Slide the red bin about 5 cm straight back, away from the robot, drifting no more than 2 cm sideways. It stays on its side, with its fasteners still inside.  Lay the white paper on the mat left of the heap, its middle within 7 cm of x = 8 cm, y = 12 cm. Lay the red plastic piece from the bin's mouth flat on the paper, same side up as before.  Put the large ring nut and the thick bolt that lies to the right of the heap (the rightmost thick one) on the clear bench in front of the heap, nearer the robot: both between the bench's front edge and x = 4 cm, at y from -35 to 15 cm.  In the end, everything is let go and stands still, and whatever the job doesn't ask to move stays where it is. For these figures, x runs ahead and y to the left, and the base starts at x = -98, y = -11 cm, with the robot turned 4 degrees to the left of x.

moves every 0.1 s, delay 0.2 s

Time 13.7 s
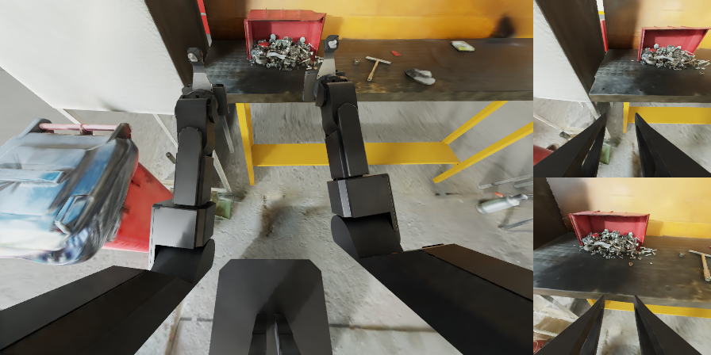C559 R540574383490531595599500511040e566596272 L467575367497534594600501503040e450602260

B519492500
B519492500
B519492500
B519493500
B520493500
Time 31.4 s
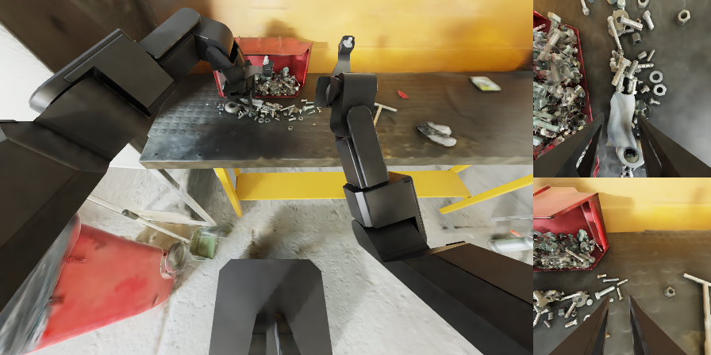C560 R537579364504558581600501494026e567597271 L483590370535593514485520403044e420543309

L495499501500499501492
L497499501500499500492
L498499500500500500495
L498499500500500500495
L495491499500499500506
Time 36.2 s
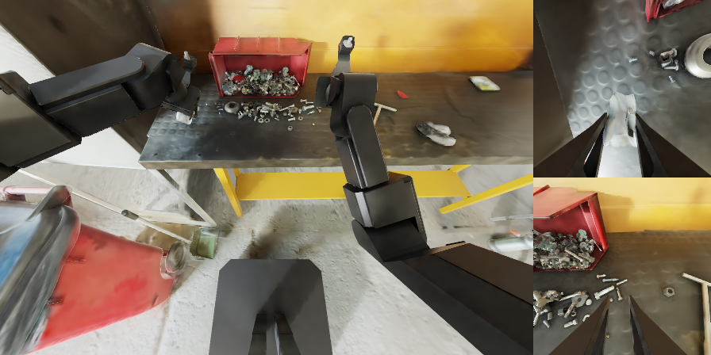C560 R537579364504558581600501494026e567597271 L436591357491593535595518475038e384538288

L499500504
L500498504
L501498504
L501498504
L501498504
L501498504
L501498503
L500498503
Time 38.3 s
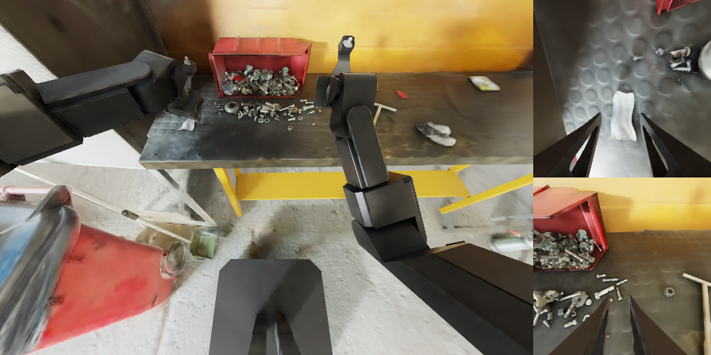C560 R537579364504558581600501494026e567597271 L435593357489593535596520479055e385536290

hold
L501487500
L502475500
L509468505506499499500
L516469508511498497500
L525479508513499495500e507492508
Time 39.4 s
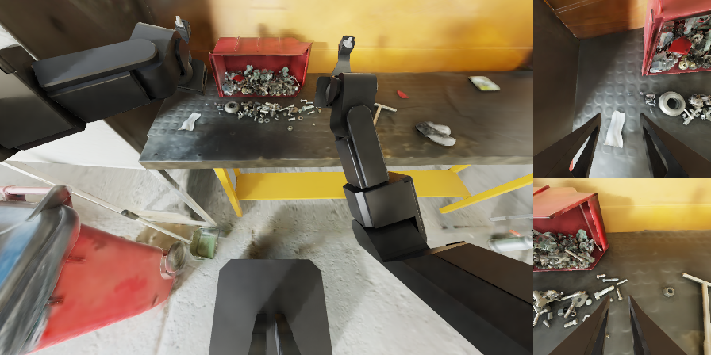C560 R537579364504558581600501494026e567597271 L443576366489579560599516496055e390533294

L530502508514497495500
L530503509515496496500
L532507511514496497500
L528511514513493498500
L526513516513492498500
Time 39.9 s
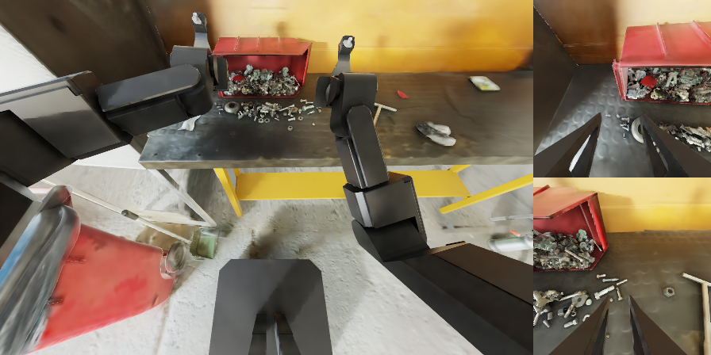C560 R537579364504558581600501494026e567597271 L458572373490557582599508507055e402544300

L527515516513492499500
L521517517512492499500e541543498
L516518519510492499500e539544493
L503522510503493498500
L495518511499497500500
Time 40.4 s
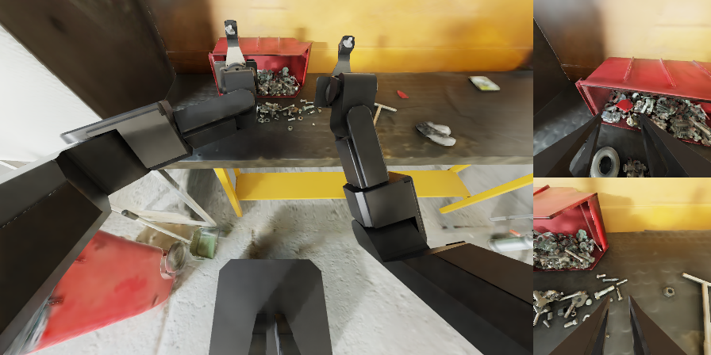C560 R537579364504558581600501494026e567597271 L473572383480528594598500521055e421559304

L492510515
L490511515499497499500
L497512511
L498513507
L496513505
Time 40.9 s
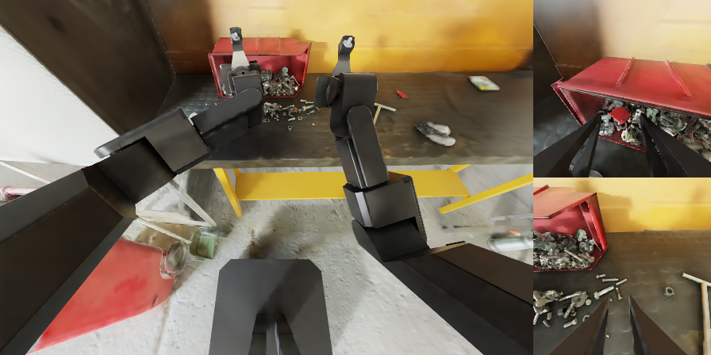C560 R537579364504558581600501494026e567597271 L473575390478526594597500523055e427565302

L495512505499499500500
L496511505
L497513503
L497512502
L497511501
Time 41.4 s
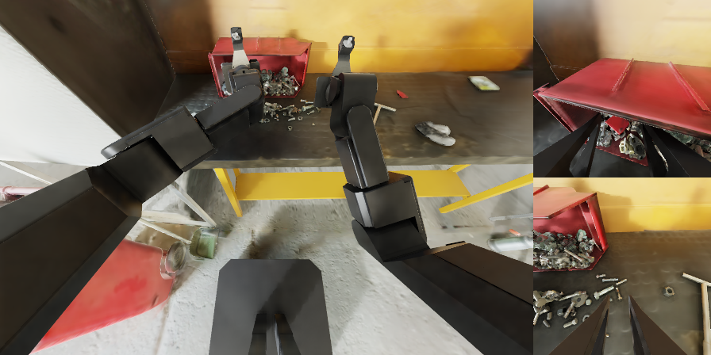C560 R537579364504558581600501494026e567597271 L472576394478525594597500523055e430565303

L498510499
L498509498
L499508498
L499508498
L499507498
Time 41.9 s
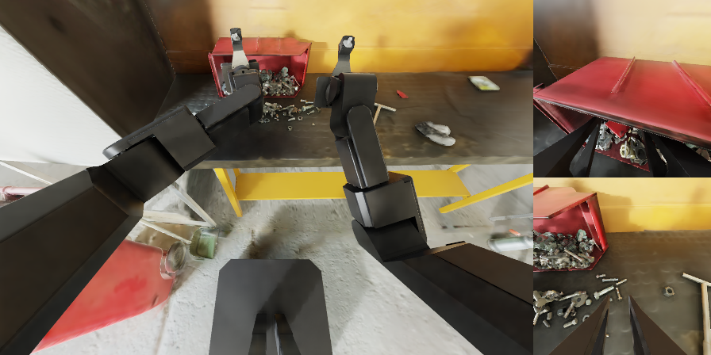C560 R537579364504558581600501494026e567597271 L471577395477525594597500523055e430566303

L500504499
hold
hold
hold
L498502503500501500500
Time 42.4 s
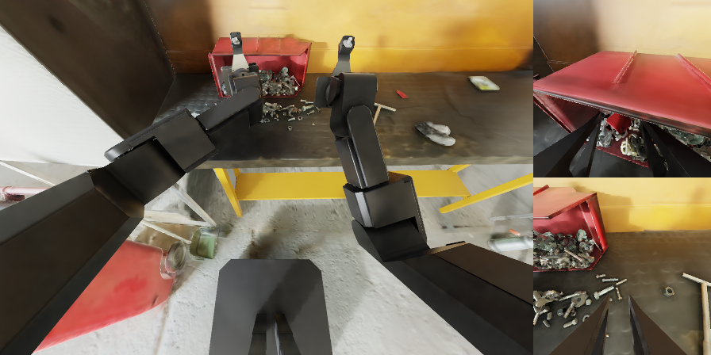C560 R537579364504558581600501494026e567597271 L471579395477527594597500524055e430567302

L496504505500502501500
L493505504
L492506503500500500500
L492506503
L492507502499500501500
L493507502
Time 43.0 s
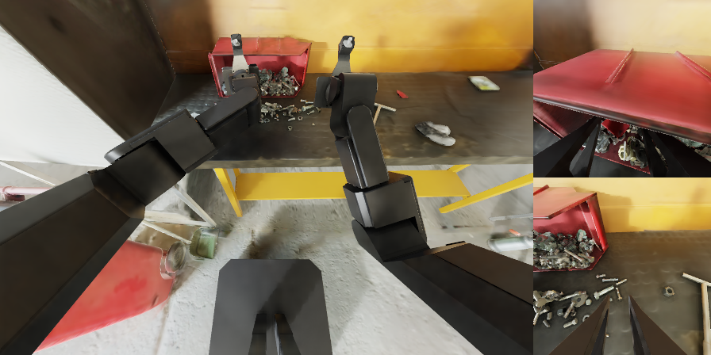C560 R537579364504558581600501494026e567597271 L472581397481526595598499520055e430567302

L493506501
L493505500
L494505499
L494505499
L494505500
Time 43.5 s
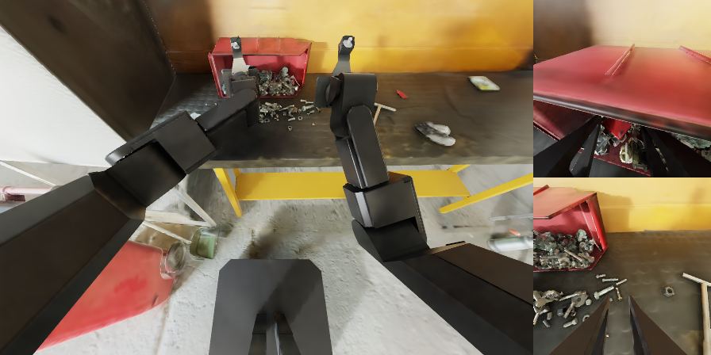C560 R537579364504558581600501494026e567597271 L471582397481526595598500519055e430568301

L494505500
L494505499
L495504499
L495504499
L496504500
L495504500
L495504499
L495503499
L498503500
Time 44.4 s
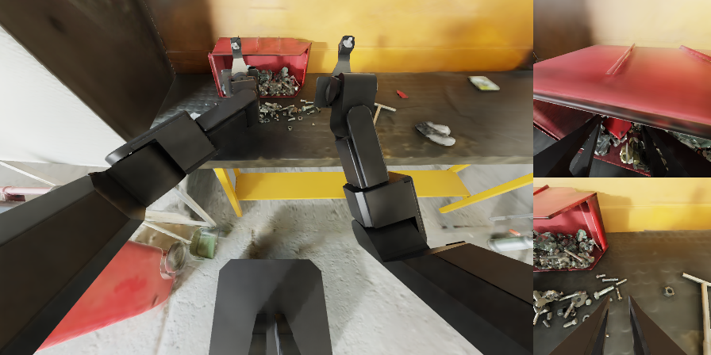C560 R537579364504558581600501494026e567597271 L471582397481525595598500519055e430568301

L502498500
L502498500
L503498500
L503498500
L503498500
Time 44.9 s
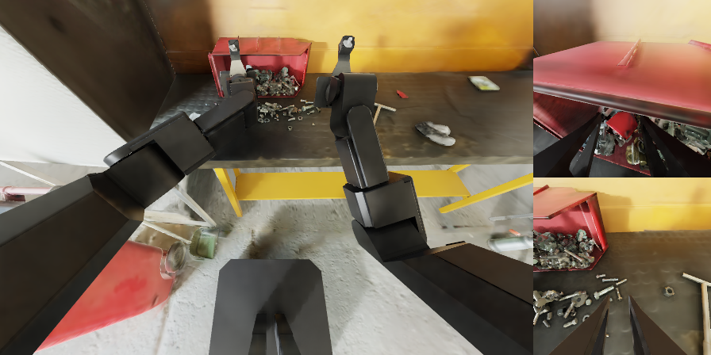C560 R537579364504558581600501494026e567597271 L469584397480526594598500520055e429568301

L502498500
L502498500
L502498500
L501498500
L501497501501500500495
L501498501501500499495
L501498500500500500492
L501498500500500500492
L502497500501501500492
L502495500502501500492
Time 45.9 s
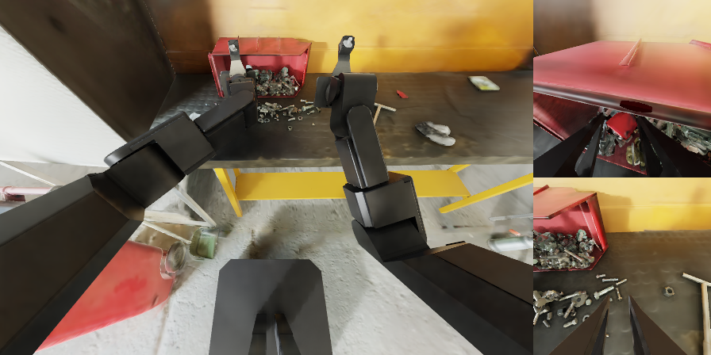C560 R537579364504558581600501494026e567597271 L469585397480527594598500521044e429568301

L502495500501500500492
L502495500501500500495
L501495500501501500495
L501488500501501500506
L500481501
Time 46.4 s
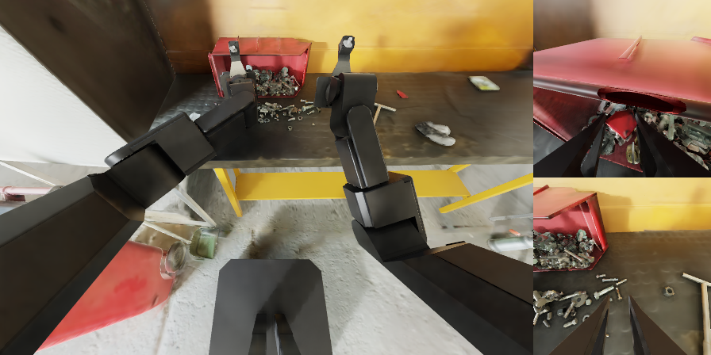C560 R537579364504558581600501494026e567597271 L469585397480527594598500521042e429568301

L502475495
L502470490
L506474484503502500500
L508481482503502500500
L508487483502502500500
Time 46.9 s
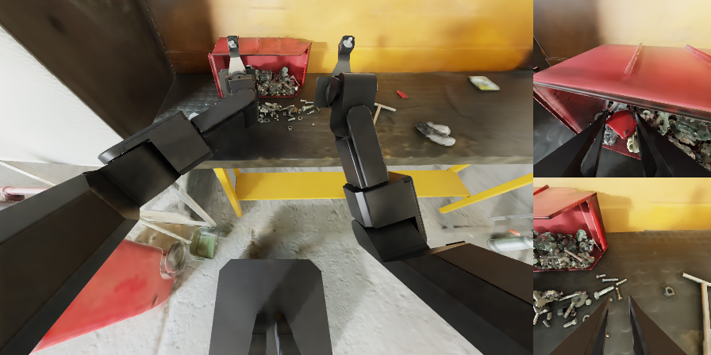C560 R537579364504558581600501494026e567597271 L470580393479529593597500522042e427567301

L506491486
L503492489
L502494492
L501496493e497504496
L501497492e497505495
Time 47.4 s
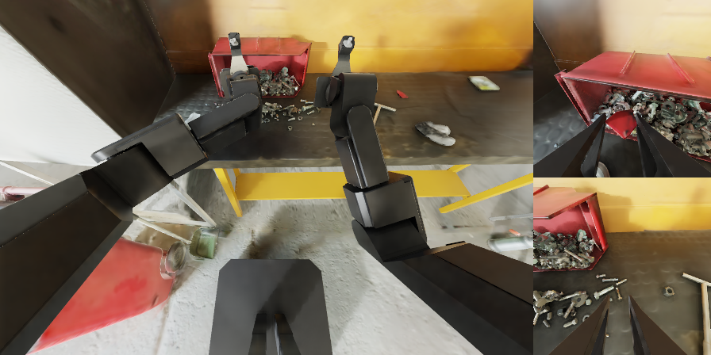C560 R537579364504558581600501494026e567597271 L472577386480527594598499521042e425567301

L502501491
L502496492
L502494493
L501496495
L499496497
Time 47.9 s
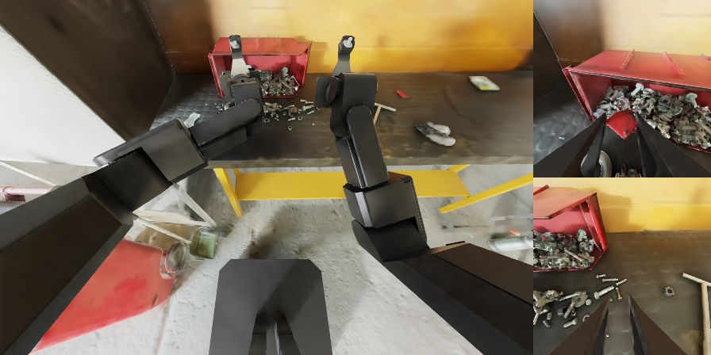C560 R537579364504558581600501494026e567597271 L473577383480527594598499521042e425568300

L498497498
L498497499
L499497499
L499497499
L499497499
hold
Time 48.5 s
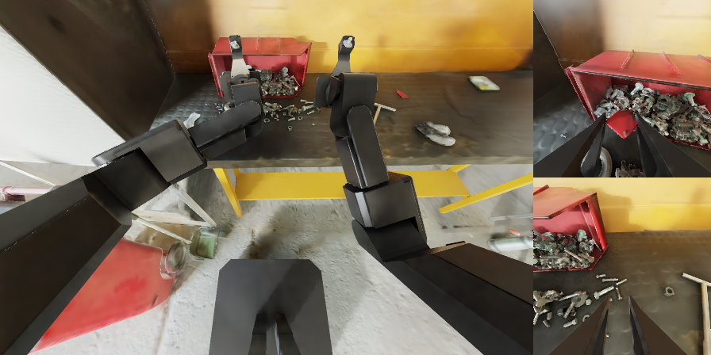C560 R537579364504558581600501494026e567597271 L473576382480527594598500521042e424568300

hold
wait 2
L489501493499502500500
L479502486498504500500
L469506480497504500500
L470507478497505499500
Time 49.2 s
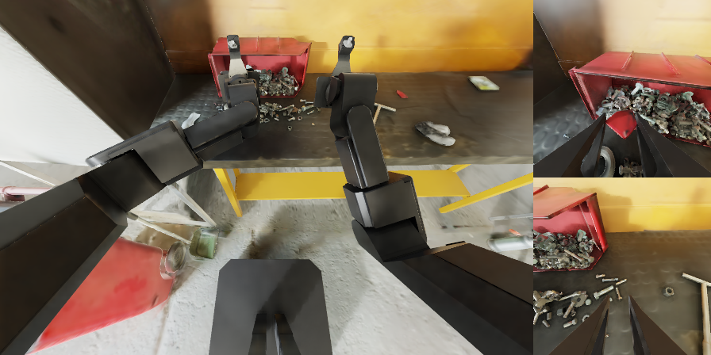C560 R537579364504558581600501494026e567597271 L469576380482527595598501518042e419568297

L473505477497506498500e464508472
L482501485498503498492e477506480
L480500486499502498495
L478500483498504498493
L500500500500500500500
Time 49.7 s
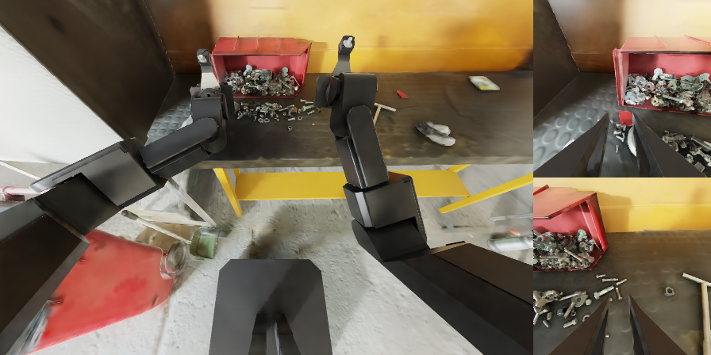C560 R537579364504558581600501495026e567597271 L457580371490532594600502510030e403570288

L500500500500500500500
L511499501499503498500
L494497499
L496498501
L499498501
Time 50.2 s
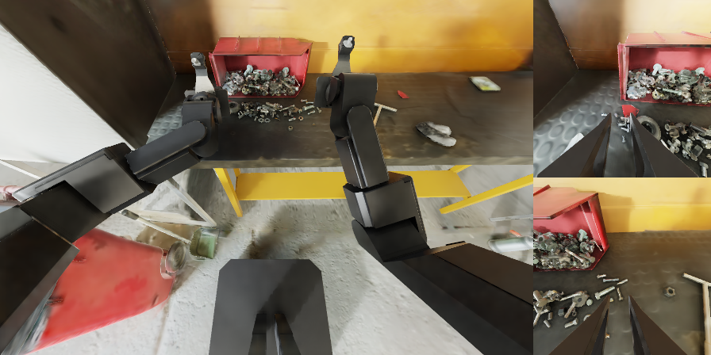C560 R537579364504558581600501494026e568597271 L455581369493534594600502507026e399570285

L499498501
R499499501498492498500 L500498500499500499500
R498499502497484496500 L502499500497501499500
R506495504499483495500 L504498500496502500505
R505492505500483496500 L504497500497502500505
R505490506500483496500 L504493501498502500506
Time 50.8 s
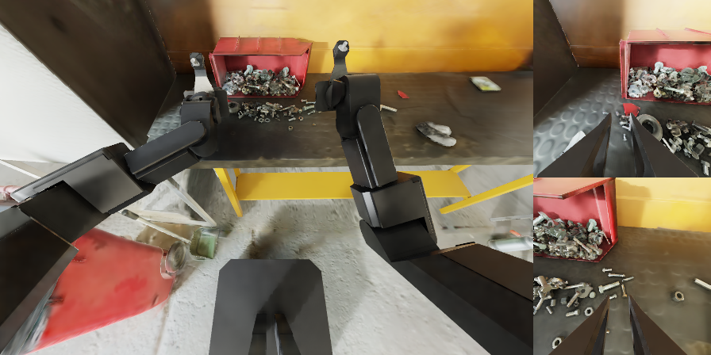C560 R535582363492562578599498511026e573595270 L455582368493537593600501507027e399570285

R506492507499483496500 L506494501497503500500
R509494509499485496500 L506495501497503500506
R508496509498485496500 L505494501497502500500
R507497508498484496500e527472512 L505495501496502500505
R507497509498484495500e526470514 L505494501497503500500
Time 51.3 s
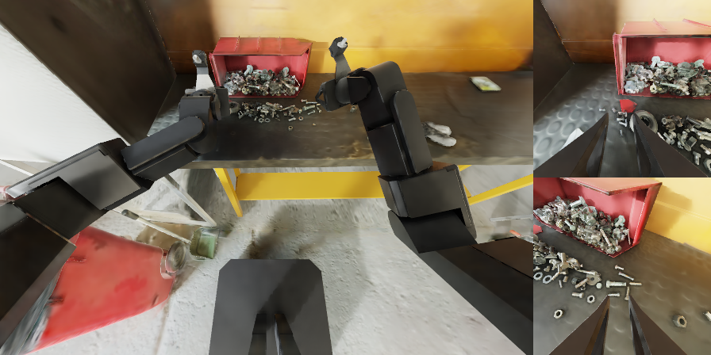C560 R534581363469566569589493546026e586588272 L457582368496543590600501504035e399568286

R507500508498484493500 L505494501497502500505
R502500507497483496500 L505495500497502500500
R502501507497483496500 L506494501497503500505
R506501509497484495500 L506495500497503500500
R506501509497484495500 L505494501497502500506
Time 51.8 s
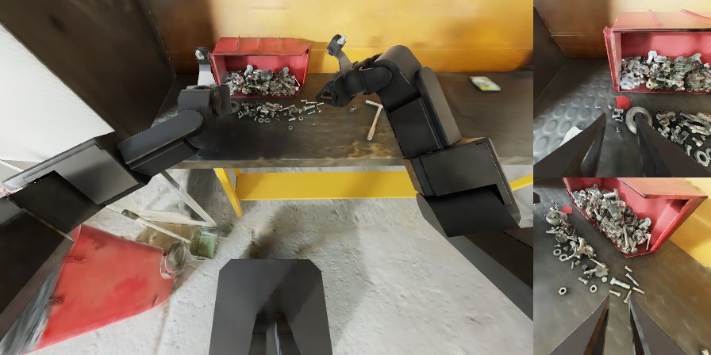C560 R533580364451570551564490576026e596575279 L459583367500551586600501500043e399565288

R505501509497484495500e506466521 L505496501497502500500
R505502509496484496500e503465522 L506494501497502501505
R507503510496484494500 L506496500496502500500
R506503511496485495500 L506495502497503500505
R502503510496485496500 L506495502497502500500
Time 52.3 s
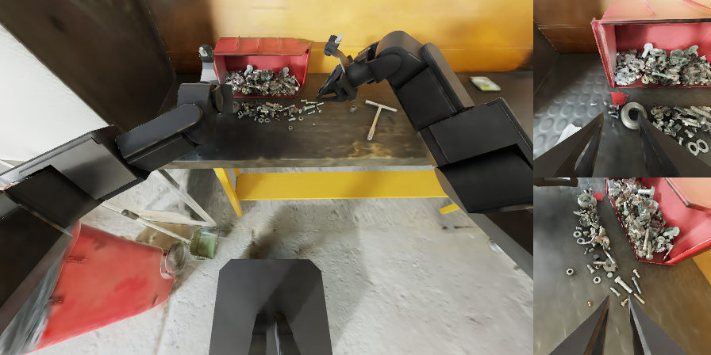C560 R534581365442576529533490594026e597561288 L461583367502557582600501497050e399563290

R496502509496483497500 L505494502497502500505
R495502509496483496500 L506495502497502500500
R498501510496485496500 L505496502497502500505
R499502510496484496500 L506497502496502500500
R498502509495484497500 L505496502497501500505
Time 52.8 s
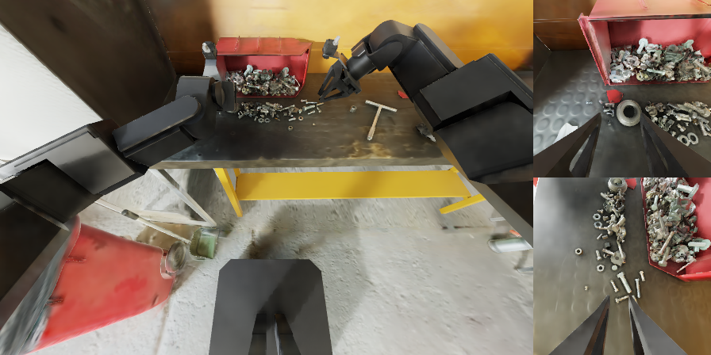C560 R535583366443582505498492600026e589544300 L463583366506562578600500492057e399561291

R507496508497481492500e444407529 L505496503498502500500
R507494507497478491500e422424525 L506498502498502500500
R507498505497475488500e407450521 L504497503498500500500
R511497504498481488500e431471512 L503496504
R512492505500491490500e461484505 L503497504
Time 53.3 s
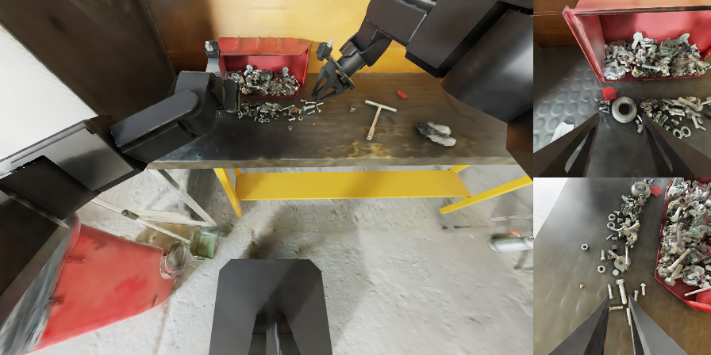C560 R531587368442580485471497596026e572521311 L465583365508566575599500490061e399560292

R508492508502500494500 L503499503
R506492505 L504499503
R505494505502501498500e502496500 L503499503
R499493504 L503498503
R495493503 L501498502
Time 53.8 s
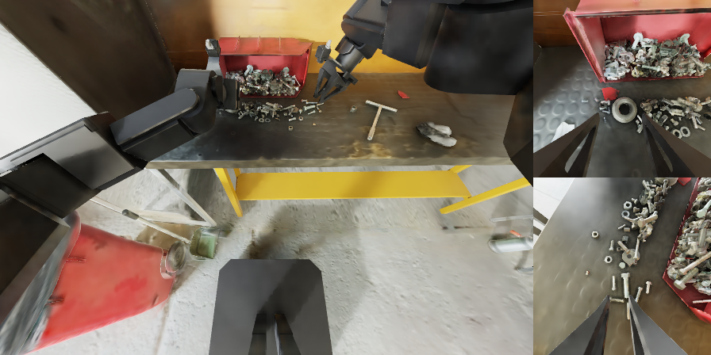C560 R535587369452585479463502593026e558516313 L465582365508566575599500490061e399559292

R498494502
R500495502
R499495502
R499497501
hold
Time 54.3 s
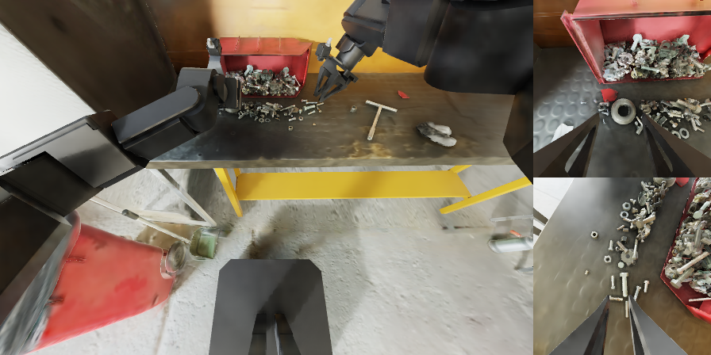C560 R534586369451585480463501593026e558515313 L465582366508566575599500490061e400559293

hold
hold
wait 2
R495507501500500500494 L501507505497501500500
R491513502500500500494 L501514508495501501500
R489514500 L497510509497498501500
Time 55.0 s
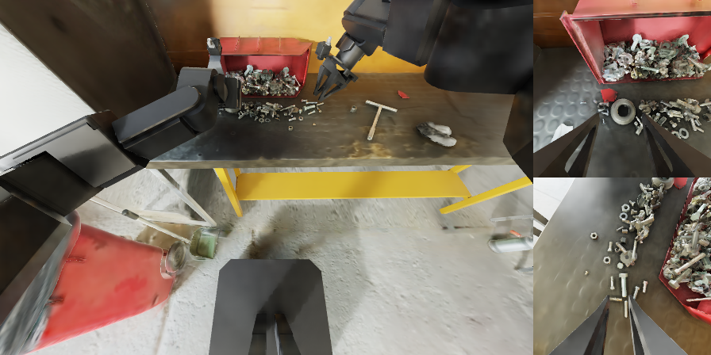C560 R534585370451585481463500593023e557516313 L466583366509568573599499488061e400559293

R492520496 L497509506498499500500
R496519497 L499508504498500500500
R498518498 L499509504497499500500
R497516497499499499500 L500509503
R499514496 L499506502
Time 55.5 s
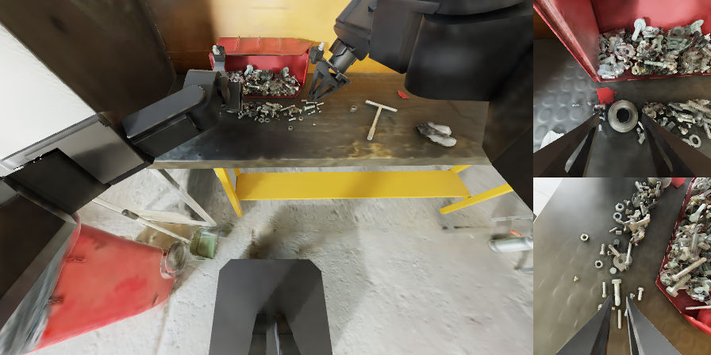C560 R530589371450584481463499593020e552519314 L466588369508571570599500489061e402559294

R501513496 L498507500498500500500
R500514496 L499508500
R499516495 L498508501498499500500
R499516495 L500508499
R499512496 L500505499
